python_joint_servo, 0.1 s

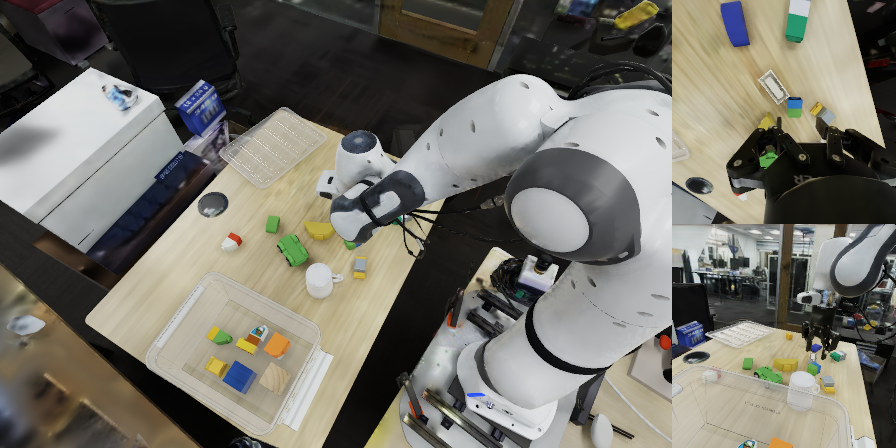R joints -24 10 12 -143 -1 153 -77, 460 -96 86, 0 0 -100, -92 40 0, 63. Camera 203 311 939, 31 -40 -86, -79 -61 0
arm.servo_j([-0.416, 0.171, 0.207, -2.498, -0.021, 2.670, -1.336])
arm.gripper.move(0.063)

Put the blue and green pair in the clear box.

arm.servo_j([-0.410, 0.215, 0.200, -2.483, -0.042, 2.699, -1.318])
arm.gripper.move(0.064)
